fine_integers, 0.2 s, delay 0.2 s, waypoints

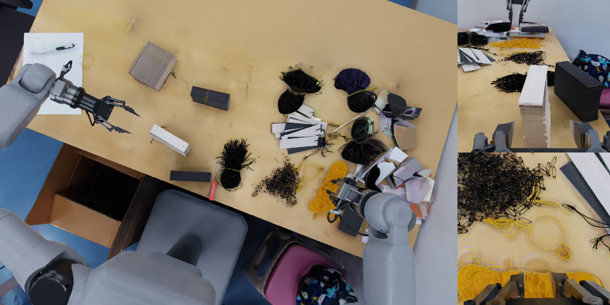R 456 -370 82, 14 22 -96, 99 -7 13, 24. L 414 276 115, -5 -94 -33, -100 5 1, 57. Camera 337 -68 1137, 10 3 -99, 36 -93 0
45610,-36964,8176,-22156,-20977,-3954,2436,41436,27559,11508,14085,-14738,9964,5683

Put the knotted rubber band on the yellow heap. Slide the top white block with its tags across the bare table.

49173,-35655,6689,-20468,-23160,-1785,2440,42435,27098,10872,13564,-15124,9710,5599
